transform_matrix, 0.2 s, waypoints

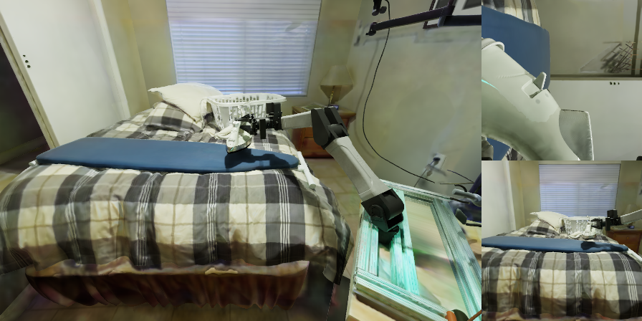R 652 -221 298, 81 58 -8, 8 2 100, 26. Camera 129 558 572, 48 -75 -46, -84 -54 1
matrix: -0.581 0.085 0.810 0.652 0.814 0.024 0.581 -0.221 0.030 0.996 -0.083 0.298; gripper: 0.026

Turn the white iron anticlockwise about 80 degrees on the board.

matrix: -0.684 0.108 0.721 0.646 0.726 0.009 0.687 -0.213 0.068 0.994 -0.084 0.243; gripper: 0.000
